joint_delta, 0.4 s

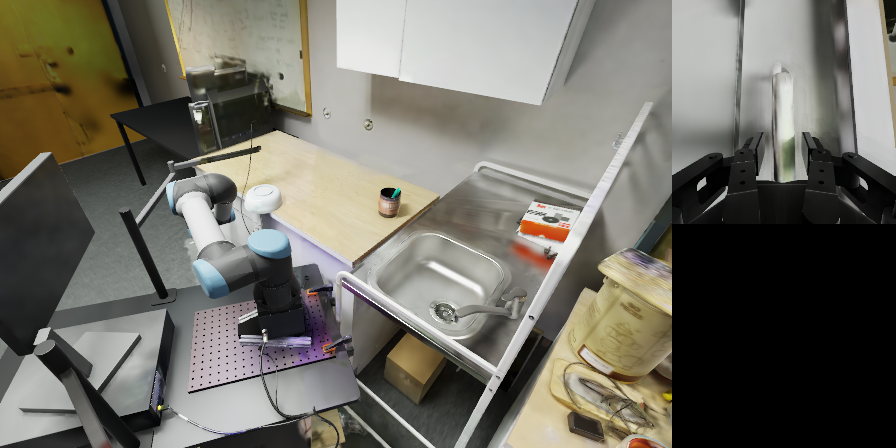R joints -74 -4 54 -200 -135 -59, -206 855 -87, 51 79 -34, 31 20 93, 34. Camera -8 -753 833, 21 78 -60, 96 -26 0

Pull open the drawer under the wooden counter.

R499500500500501499490
